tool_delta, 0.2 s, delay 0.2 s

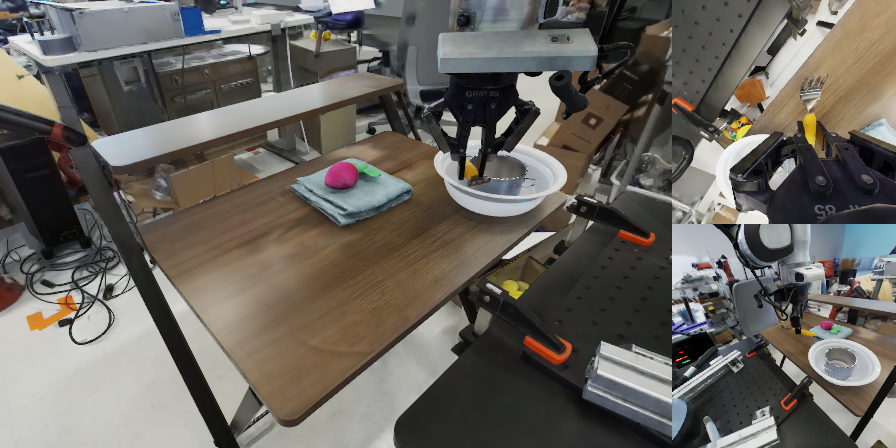R 173 246 470, 4 100 -2, -99 4 14, 19. Camera 381, -1 58 82, 100 2 0

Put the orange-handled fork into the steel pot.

R399443463497562497481
